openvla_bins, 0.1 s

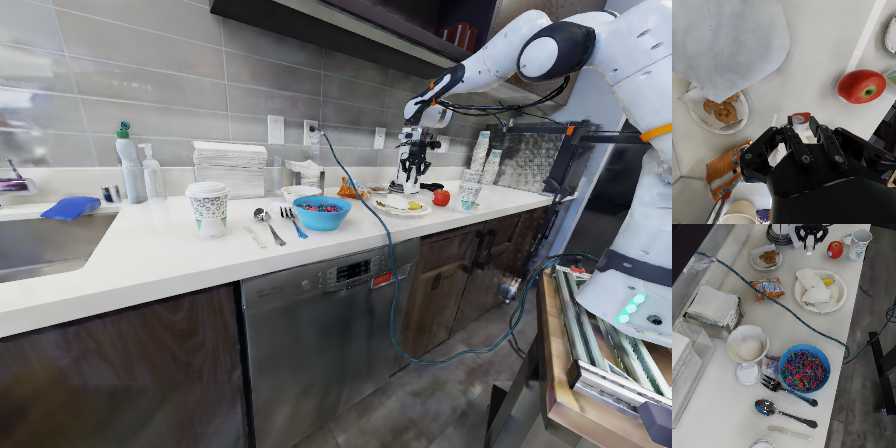R 346 -198 1049, -8 93 35, 70 31 -64, 36. Camera 259, 8 -93 -36

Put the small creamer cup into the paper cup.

128 128 128 128 128 128 103
